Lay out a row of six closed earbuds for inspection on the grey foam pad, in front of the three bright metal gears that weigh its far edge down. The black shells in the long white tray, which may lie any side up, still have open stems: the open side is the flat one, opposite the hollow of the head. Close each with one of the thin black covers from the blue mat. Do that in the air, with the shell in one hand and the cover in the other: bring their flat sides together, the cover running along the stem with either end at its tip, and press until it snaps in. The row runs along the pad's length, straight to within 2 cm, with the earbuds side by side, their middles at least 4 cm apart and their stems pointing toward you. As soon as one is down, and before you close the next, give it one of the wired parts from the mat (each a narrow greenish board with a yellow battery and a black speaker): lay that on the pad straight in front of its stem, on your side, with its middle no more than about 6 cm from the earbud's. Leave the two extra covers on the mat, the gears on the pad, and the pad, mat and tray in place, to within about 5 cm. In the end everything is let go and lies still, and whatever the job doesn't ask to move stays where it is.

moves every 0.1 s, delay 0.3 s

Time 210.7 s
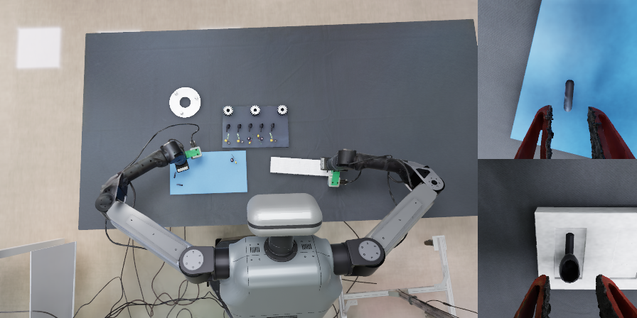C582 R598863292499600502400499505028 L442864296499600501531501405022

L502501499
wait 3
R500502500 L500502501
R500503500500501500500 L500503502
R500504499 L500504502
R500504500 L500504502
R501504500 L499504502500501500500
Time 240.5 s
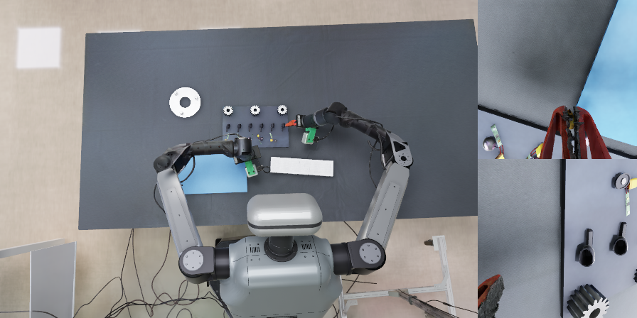C582 R562859334452587500413452497084 L514861301511599500404511473004

R506496498 L515498508501504497497
R506497499 L515498508501504497497
R506497499 L515498507501503497497
R506497499 L514497507501503497497
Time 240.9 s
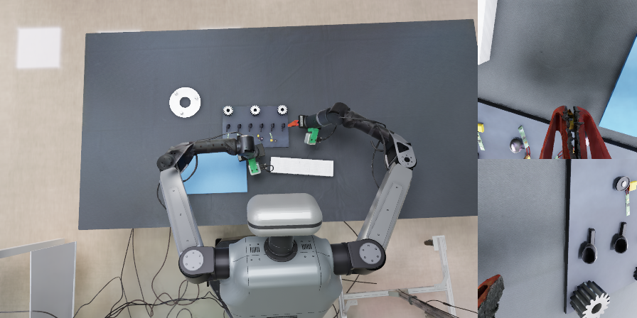C582 R564857334452587500413452497084 L519861303515599501404515478004

R506496498 L514497508501503497497
R506496498 L514498508501503497497
R506496498 L514498508501504497497
R506497499 L514498507501504497497
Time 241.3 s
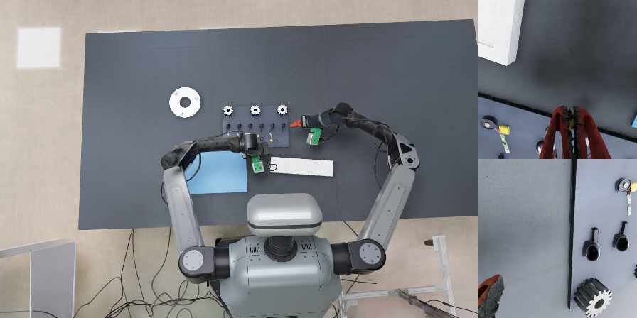C582 R567856333452587500413452497084 L524861305519598501403519483004

R506497499 L514497508501503497497
R506496499 L515497508501503497497
R505496498 L515498508502503497497
R506497498 L515498507502503497497
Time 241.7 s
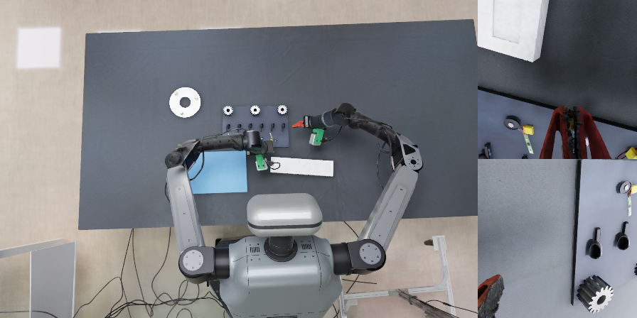C582 R569854332452587500413452497084 L530861308524597501404524489004

R506497498 L514498507501503497497
R506496499 L514498507501504497497
R506496499 L514498508501503497497
R506496498 L514498508501503497497
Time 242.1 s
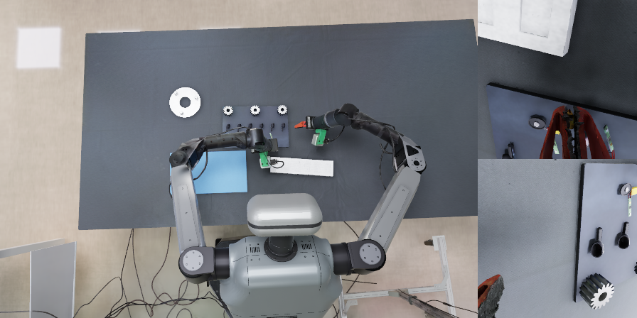C582 R571853331452587499413452497084 L535861310528596501404528494004

R506497498 L514498507502503497497
R506497499 L515498507502503496497
R506497499 L515499507502504496497
R506496498 L514501507501503497497
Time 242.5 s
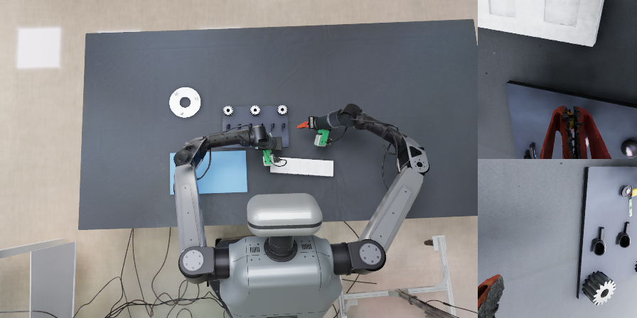C582 R573852331452587500413452497084 L541861313532595501405532499004

R505496498 L513502506501503497497
R503498499 L509501503
R504498499 L506501501
R505497499 L505502502500501499497
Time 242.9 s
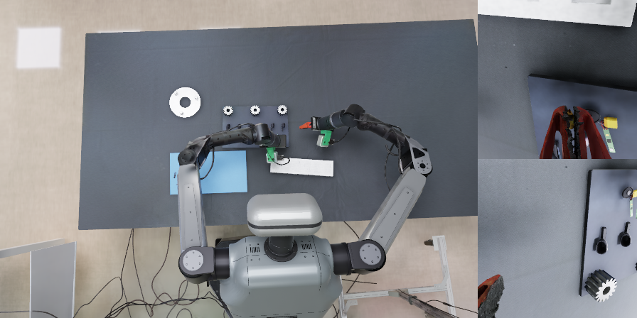C582 R575851330452587500413452498084 L546861316536593502407536505004

R506496499 L505502502
R506496499 L504502501
R506497498 L504501501500501499497
R506497498 L504502501
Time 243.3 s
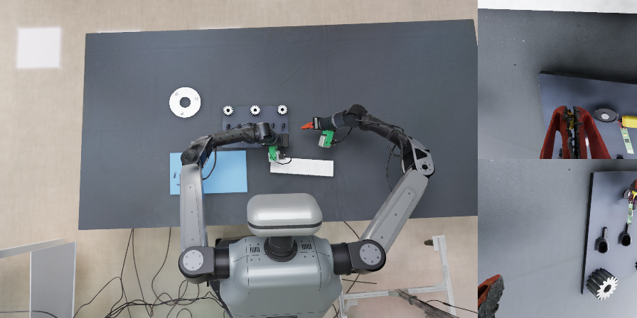C582 R577849330452587500413452497084 L548862317537593502407537507004

R506497498 L503502501
R505496499 L503502501500501499497
R505496499 L504502501
R505496498 L503503501500500499497
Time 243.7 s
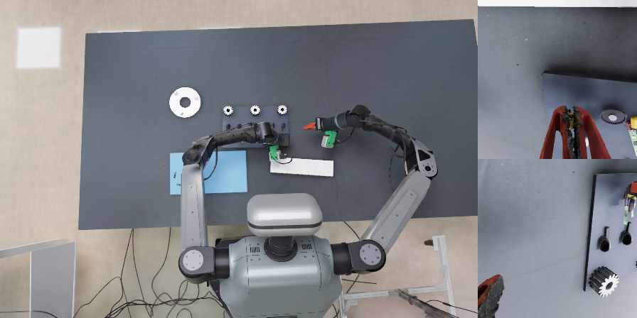C582 R579848329452587500413452497084 L549863317538593502408537508004

R504498499 L502502500
R504498499 L501502500
R504498499 L502502501500501499497
R504498499 L502502501
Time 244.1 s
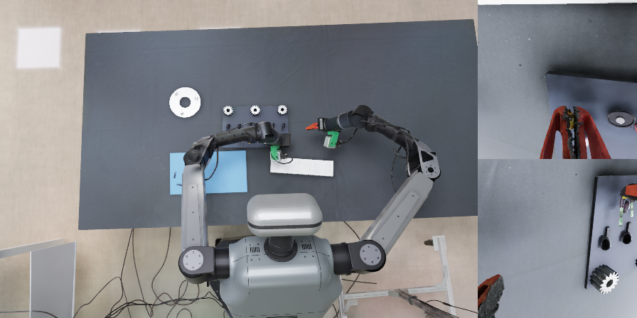C582 R581847328452587500413452497084 L550863317539592502408539509004

R503498499 L501502501
R503498499 L501502501
R503498500 L501502501
R503498500 L502502500
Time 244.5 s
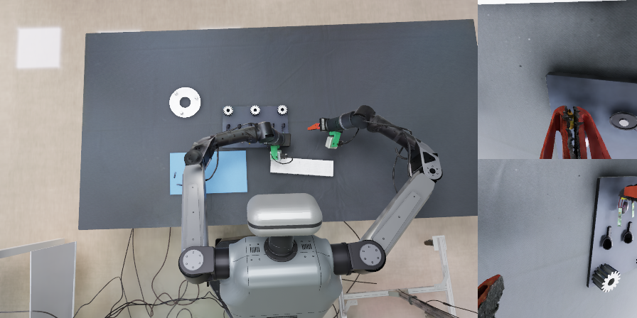C582 R582846328452588500413452498084 L551864318539592502408539510003

R502498499 L501502500
R502498499 L501502500
R503498499 L501502501
R503498500 L501502501
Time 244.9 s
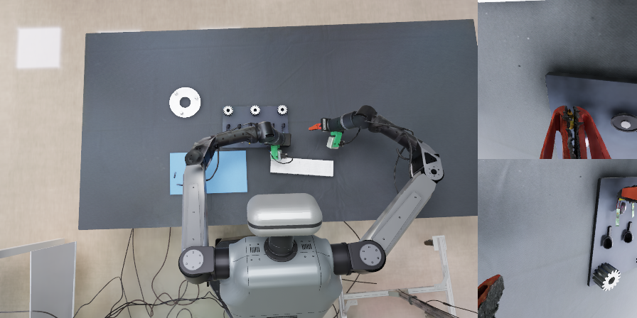C582 R583846328452587500413452497084 L551865318540592502409539510003

R503498499 L501502501
R503498499 L501502500
R503498499 L501502501
R503498500 L501502500
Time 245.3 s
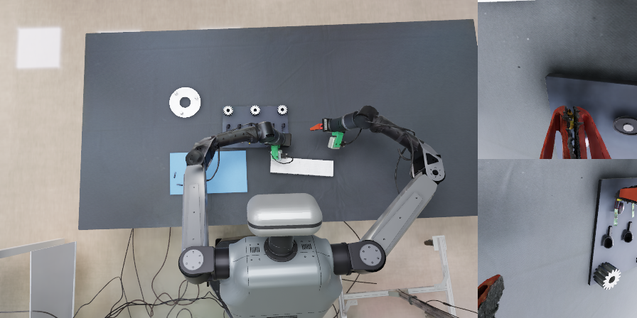C582 R585845327452588500413452497084 L551865318539592502409539510003

R501499500
hold
hold
hold
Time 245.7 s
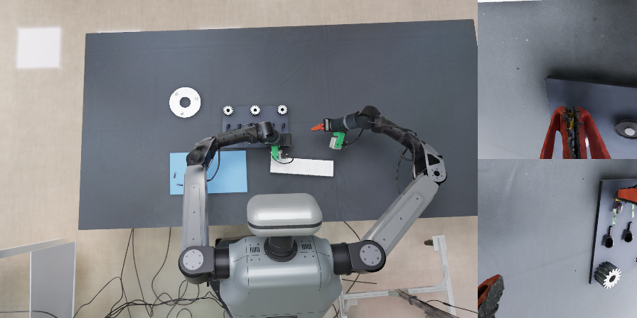C582 R586844327452588500413452497084 L552866318540592502409539510003

L500500501500500499514
L500500501500500499513
L499500501500500500508
hold
L499498500
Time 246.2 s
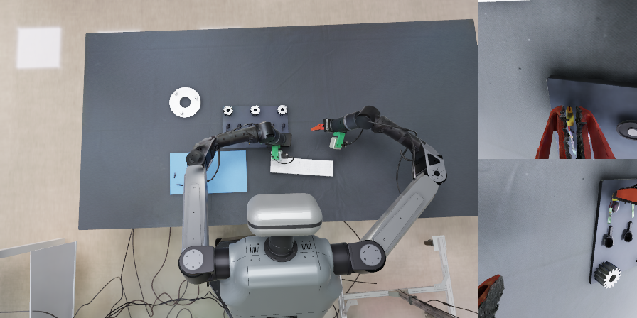C582 R585844327452588500413452497084 L552866318540591502409540510014

L499497500
L498493500
L498489501
L497486502
L496485503
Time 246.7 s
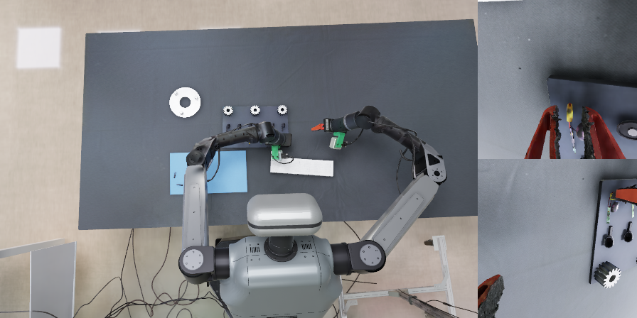C582 R585844327452588500413452497084 L552866318541591502409540510015

L495486503
L495486503
L496486502
L496486502
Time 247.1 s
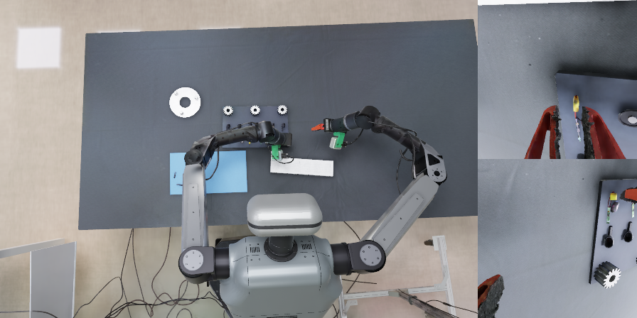C582 R585844327452588500413452497084 L552861317541591501409540510015

L497490502
L497494502
L498497502
L498498502
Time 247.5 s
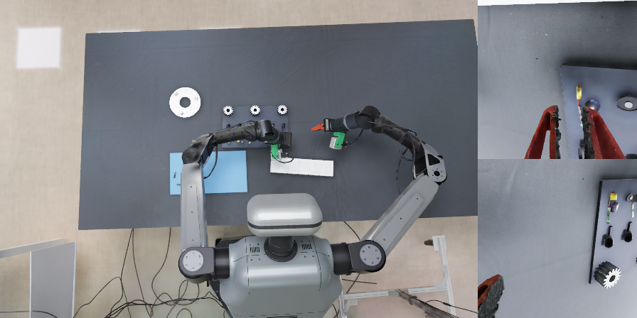C582 R585844327452588500413452497084 L551857318541591502409540510015

L498498501
L499497501
L499498501
hold
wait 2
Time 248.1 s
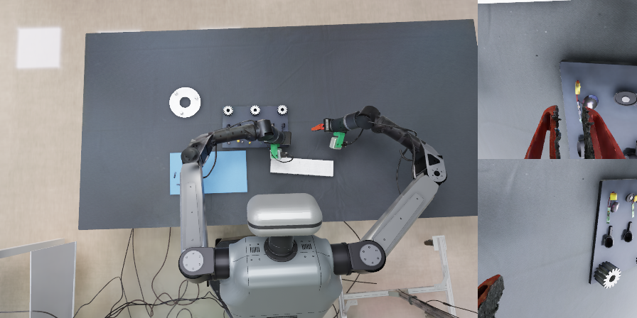C582 R585844327452588500413452497084 L550857318541591502409540510015

L496500499
L487499495499500502500
L472498490499500505500
L458496485499500507500
L446495480498500509500
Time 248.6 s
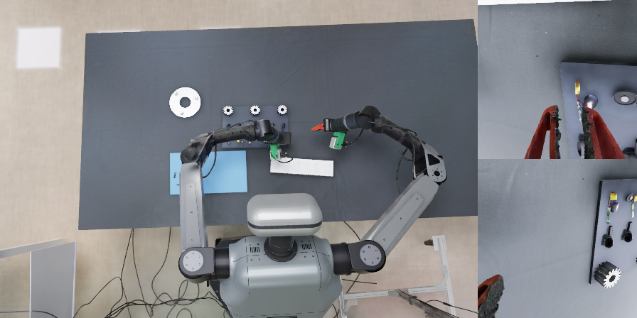C582 R585844327452588500413452497084 L549856317540592501409539510015

L436494477499500510500
L430491473500500511500
L426489470500499511500
L426487469500499511500
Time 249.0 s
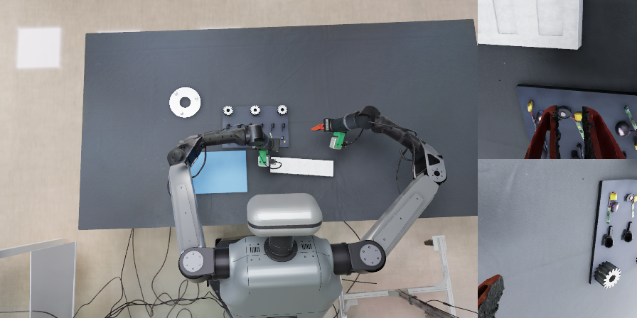C582 R585844327452588500413452497084 L531854307529596498405529511015

L428486468501499511500
L434486467502499511500
L442486469502499510500
L453488474502499508500
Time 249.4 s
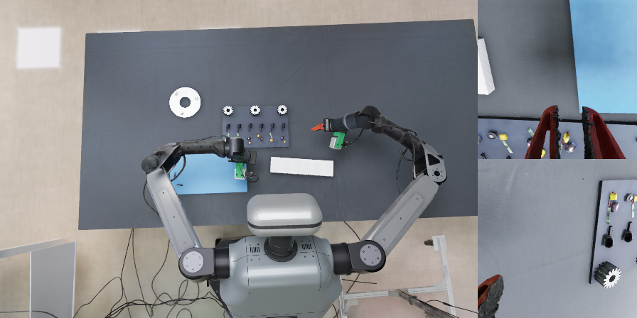C582 R585844327452588500413452497084 L503849293513599497401513511015

L465490480502499505500
L479494488501499503500
L490498496
L498500500
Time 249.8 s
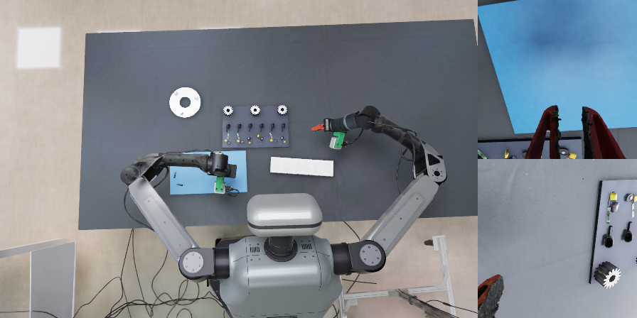C582 R585844327452588500413452497084 L484844280501600499401501510015

hold
hold
hold
hold
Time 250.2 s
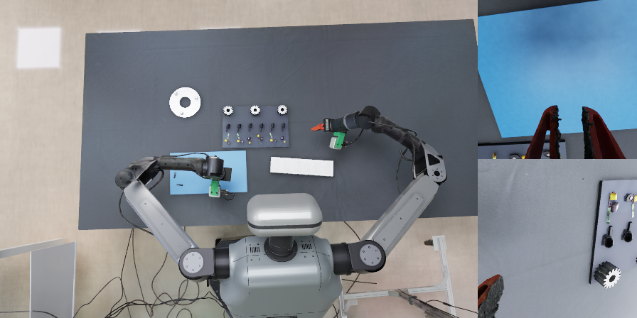C582 R585844327452588500413452497084 L482844280500600499400500510015

hold
hold
hold
hold
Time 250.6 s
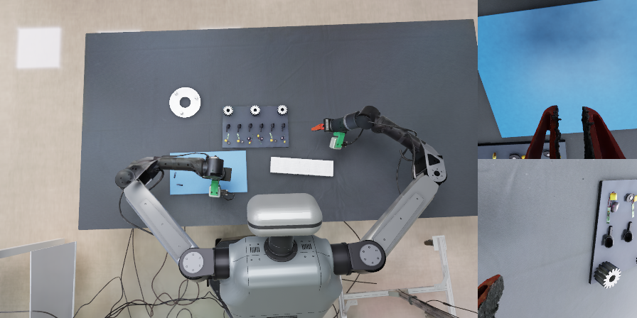C582 R585844327452588500413452497084 L482844280500600499400500510015

hold
hold
hold
hold
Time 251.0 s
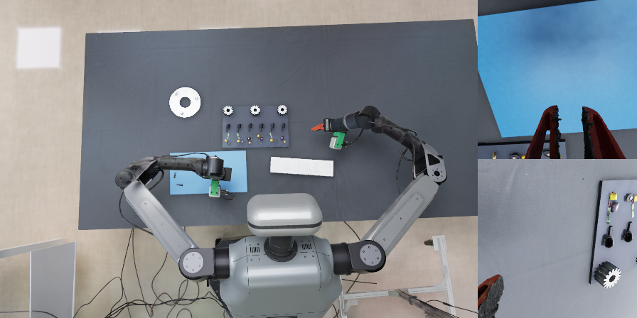C582 R585844327452588500413452497084 L482844280500600499400500510015

hold
hold
hold
hold
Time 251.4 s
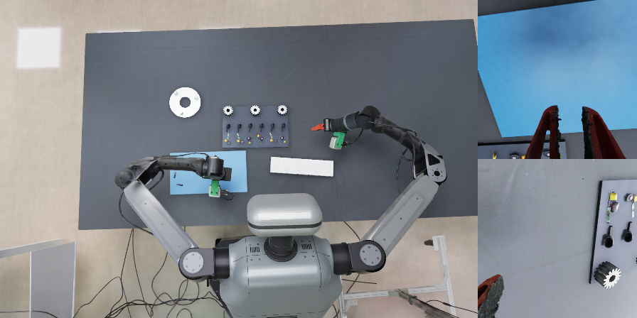C582 R585844327452588500413452497084 L482844280500600500400500510015

done
